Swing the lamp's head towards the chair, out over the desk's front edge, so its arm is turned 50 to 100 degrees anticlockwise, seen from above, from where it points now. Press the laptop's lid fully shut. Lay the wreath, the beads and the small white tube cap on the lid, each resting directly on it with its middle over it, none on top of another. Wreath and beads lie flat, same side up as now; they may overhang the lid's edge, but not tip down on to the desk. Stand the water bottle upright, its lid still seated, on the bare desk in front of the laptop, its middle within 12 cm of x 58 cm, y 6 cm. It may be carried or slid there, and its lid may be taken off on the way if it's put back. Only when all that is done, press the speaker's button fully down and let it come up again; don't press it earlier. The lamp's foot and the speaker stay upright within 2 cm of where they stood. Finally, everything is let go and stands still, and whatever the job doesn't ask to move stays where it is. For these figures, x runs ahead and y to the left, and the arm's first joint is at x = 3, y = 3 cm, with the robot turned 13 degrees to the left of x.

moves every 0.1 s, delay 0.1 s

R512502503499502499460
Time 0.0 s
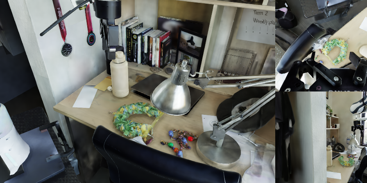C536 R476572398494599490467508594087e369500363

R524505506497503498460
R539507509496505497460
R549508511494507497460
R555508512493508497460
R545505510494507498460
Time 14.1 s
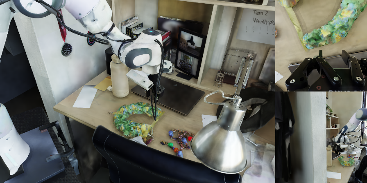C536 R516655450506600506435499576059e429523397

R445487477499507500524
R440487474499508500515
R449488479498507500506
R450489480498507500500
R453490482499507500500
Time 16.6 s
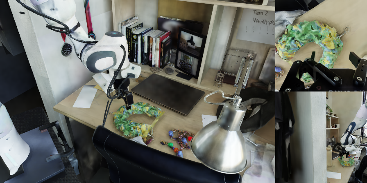C536 R484652436506600504448500585087e409508389

R502502501
R502502501
R502502501
R502502501
R502502501
R502502501
R502502501
R502502501
R502502501
R502502502
R502502502
R502501502
R502500501
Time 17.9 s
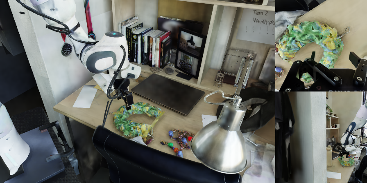C536 R484653435506600504448500585087e409508389

hold
hold
hold
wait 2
R503501503497502506500
R508502507494504512500
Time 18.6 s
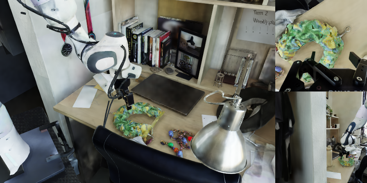C536 R484653436506600504448500585087e410508390

R511508510492505514500
R513514512493505514500
R509526510495504510500
R504534507497503507500
R499537505498502505500
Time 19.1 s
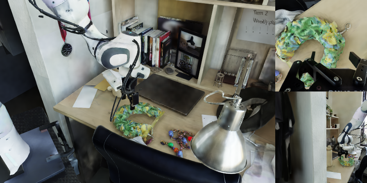C536 R488656438494600496451500587087e416513394

R498535504499502503500
R499529505
R500524505
R500515505
R500507505
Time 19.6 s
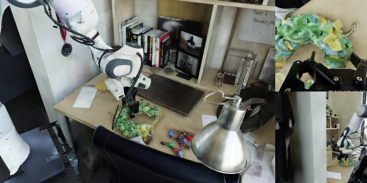C536 R488668437491599494451501587087e423519398

R500502505501501500460
R500499505501501500460
R500499504501501500460
R499499504501501500460
R498500503501501500460
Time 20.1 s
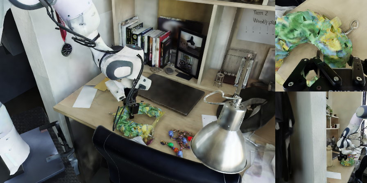C536 R488669438491599494451500587061e424520399

R498500503501501500460
R498500502500501500460
R498500502500501500460
R498500501500501500460
hold
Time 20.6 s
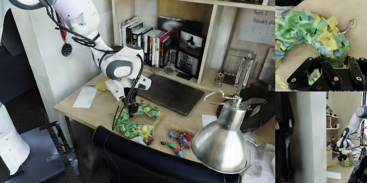C536 R488669439491599495452500588048e424520399

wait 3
R500488499
R502476500500501500490
R518464510500503500490
R533455519500503501490
R542460524499503501490
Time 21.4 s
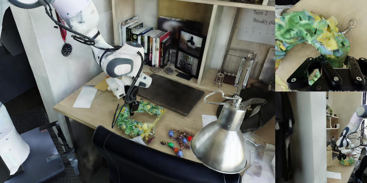C536 R490666441492600496454499589048e424519399

R545471525499502502490
R545484524498502502490
R534496517498501502490
R535504518498501502490
R537506519498501502490
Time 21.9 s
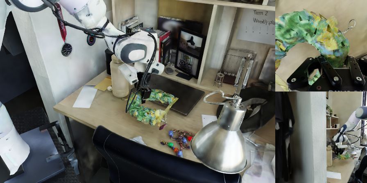C536 R504656450492600498456499590048e426522401

R543504522498501502490
R535502517498501502490
R536501520498501502490
R536501524497502502490
R539500529497502502490
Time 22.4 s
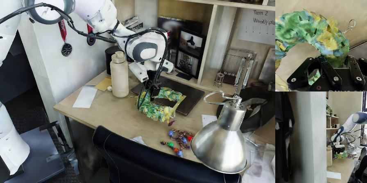C536 R515657458492600498457499590048e433531405

R532501523498501502490
R529501527498502502490
R526501530498504502490
R526499537498505501490
R521499529498504501490
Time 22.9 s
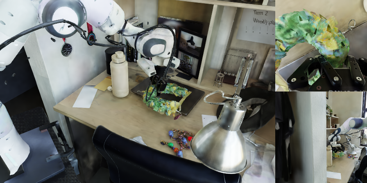C536 R524657470491600498460498592048e438542411

R512499531498505501490
R504498533498507501490
R499496537498509501490
R499496527498507501490
R495496527498507501490
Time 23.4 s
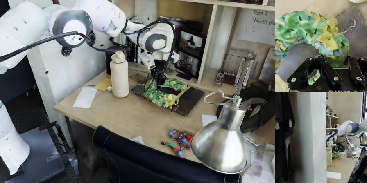C536 R524657485491600499466498594048e439552417

R492497527498508501490
R489497529498508501490
R492497521497506501490
R494502517497506501490
R497506513498506501490
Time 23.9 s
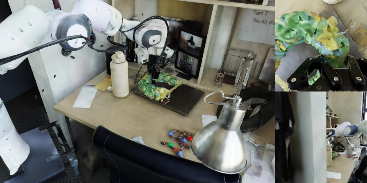C536 R518656498491600499474498596048e437557422

R499508510498506501490
R500508506498505501490
R502508501498504501490
R504508497498504501490
R506508494498503501490
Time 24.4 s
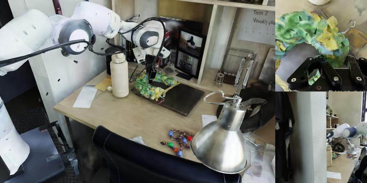C536 R515660504490600500479498598048e436562425

R507507493498503501490
R507507493498502501490
R507507492
R507506492
R507503492
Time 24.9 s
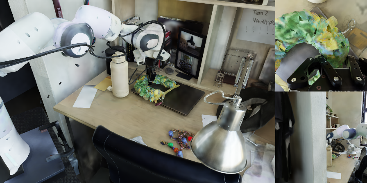C536 R515664504490599500480498598048e437565425

R507500492
R506499492
R506499492
R505499493
R504499495
